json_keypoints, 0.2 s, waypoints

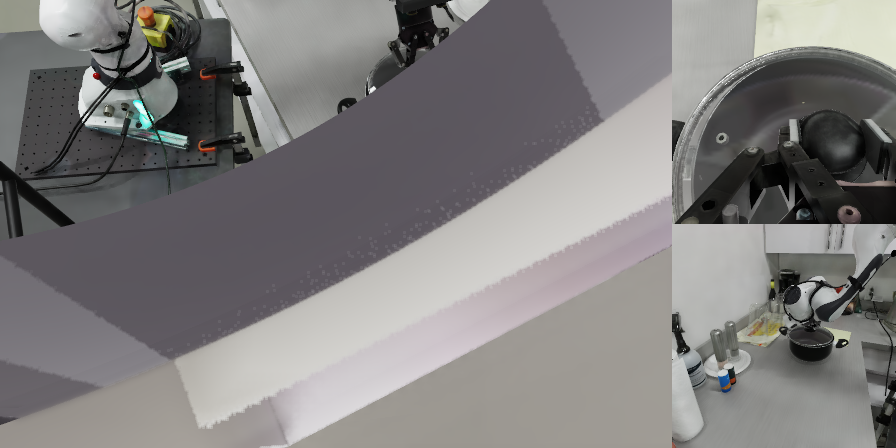R 631 -60 155, 17 -73 -67, -98 -22 -1, 46. Camera 366 -777 1100, 4 38 -92, 100 -9 0
{"arm": {"points": [611.0, 27.6, 234.5, 663.7, -52.5, 155.0, 598.8, -66.8, 154.3]}}

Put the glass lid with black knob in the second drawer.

{"arm": {"points": [608.9, 27.2, 273.1, 641.5, -57.2, 193.1, 615.1, -63.0, 193.1]}}
